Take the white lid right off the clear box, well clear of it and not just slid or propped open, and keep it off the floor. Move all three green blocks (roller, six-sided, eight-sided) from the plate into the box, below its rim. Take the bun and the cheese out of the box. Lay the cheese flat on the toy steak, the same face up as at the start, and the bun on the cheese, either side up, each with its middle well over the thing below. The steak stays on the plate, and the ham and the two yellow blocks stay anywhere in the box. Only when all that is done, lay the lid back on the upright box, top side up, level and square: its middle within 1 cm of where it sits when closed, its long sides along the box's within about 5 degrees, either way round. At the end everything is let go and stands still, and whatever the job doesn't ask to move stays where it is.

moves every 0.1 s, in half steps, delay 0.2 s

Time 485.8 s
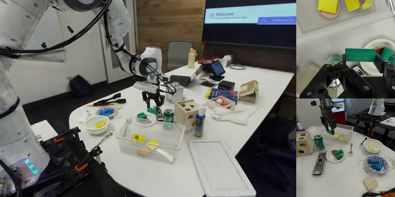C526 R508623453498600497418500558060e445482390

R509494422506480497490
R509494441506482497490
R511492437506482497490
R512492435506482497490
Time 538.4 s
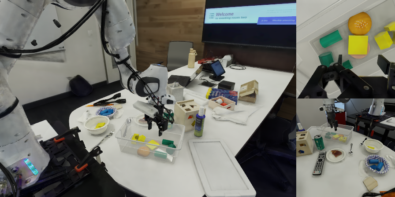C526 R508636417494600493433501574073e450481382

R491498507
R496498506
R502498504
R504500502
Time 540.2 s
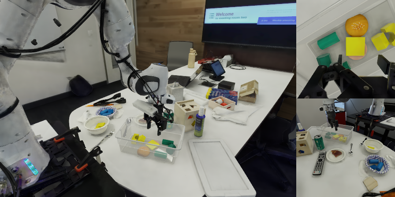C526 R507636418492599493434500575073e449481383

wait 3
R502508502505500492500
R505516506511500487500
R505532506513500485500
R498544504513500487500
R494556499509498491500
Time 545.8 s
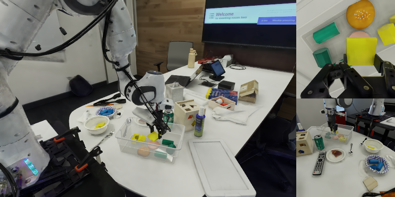C526 R511640421502600501434500575055e452484384

R463430577
R469464560496502504490
R474484564496504504490
R484492573496504504490
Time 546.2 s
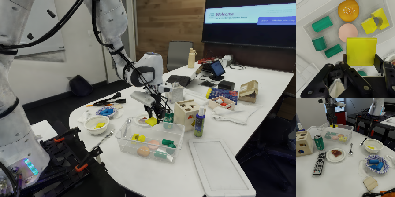C526 R508624429501600502432500573055e443474382

R488494589496504504490
R494498576496504502490
R495504582496506502490
R495510586496506502490
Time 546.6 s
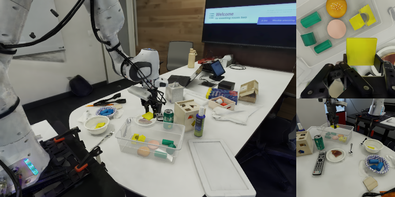C526 R504621438501600502432499573055e441474384

R494512596496506502490
R497512580496504502490
R495512584494504501490
R497512588494504501490
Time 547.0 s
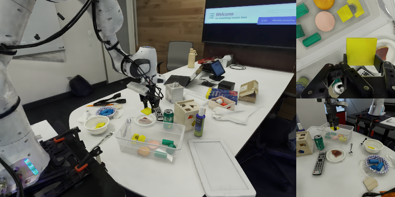C526 R502621450501600502432499573055e440476389

R496510600494504501490
R499510580494504501490
R497522582494504501490
R497534582494504499490
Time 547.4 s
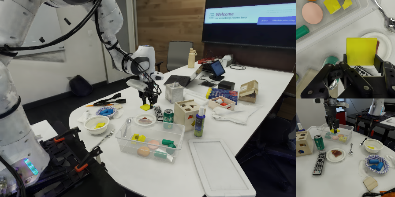C526 R500621461500600502432499573055e439480394

R496544592494504499490
R498538574494504499490
R501558562494504499490
R504574552494504499490
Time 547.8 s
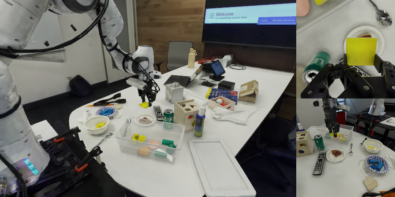C526 R498624471500600502432498573055e439485399

R504590549494504499490
R505574541496504500490
R505580533
R508580527
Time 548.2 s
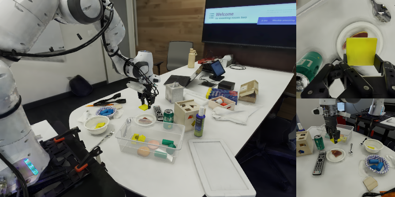C526 R497632477499600501432498573055e441493404

R510578523
R510574523
R510558523
R510548523
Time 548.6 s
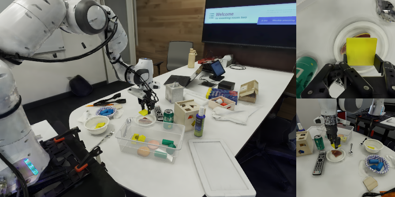C526 R497643478498600501432498573055e443501407

R508540521
R508536521
R506534519
R506532519
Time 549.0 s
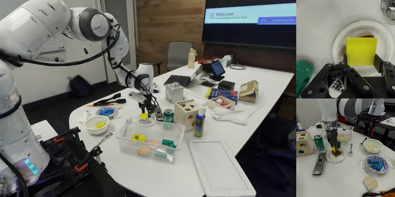C526 R497649478498600501432498573055e444506408

R506532519
R506530519
R507530517
R507524517
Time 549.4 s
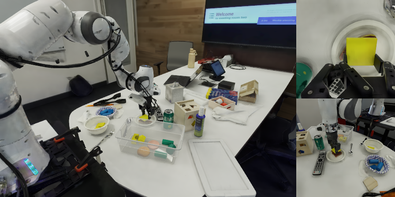C526 R497652479498600501432498573055e444509409

R507518517
R507514517
R505510516
R505510514
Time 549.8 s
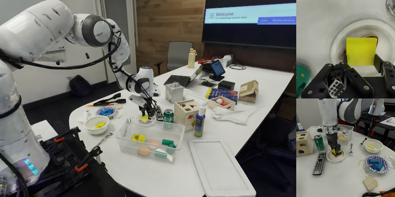C526 R497654479498600501432498573055e445511409

R503510512
R501508508
R502506504
hold
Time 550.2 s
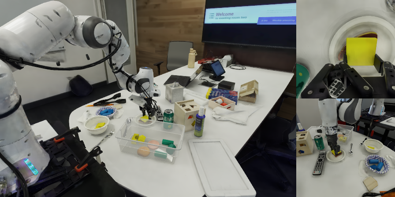C526 R498655480499600501433499574055e445512410

R502498496
R502496494
R501496494
R501496494
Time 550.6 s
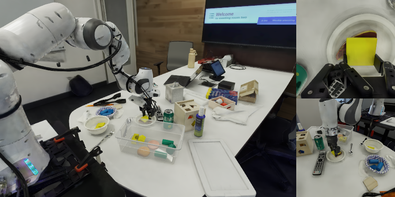C526 R498656481500600501433499574055e445514410

R501496494
R498496496
R498496496
R498496498
R498496498
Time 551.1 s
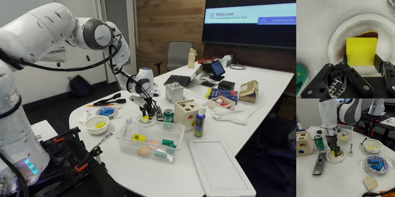C526 R498656481500600500433500575055e445514410

R498496498
R498496500
R498496500
R498496500
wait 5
